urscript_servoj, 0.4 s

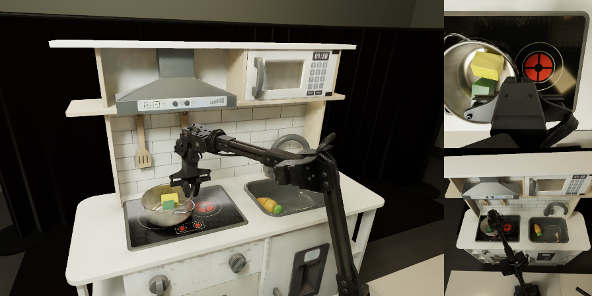R joints 23 20 -18 -6 80 27, 372 144 65, 16 -2 -99, -7 -100 1, 8. Camera -183 323 416, 84 -40 -38, -42 -91 2
servoj([0.4064, 0.3439, -0.3055, -0.0981, 1.3992, 0.4759])
rq_move(217)

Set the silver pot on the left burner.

servoj([0.4308, 0.3928, -0.3637, -0.1086, 1.3924, 0.5007])
rq_move(255)
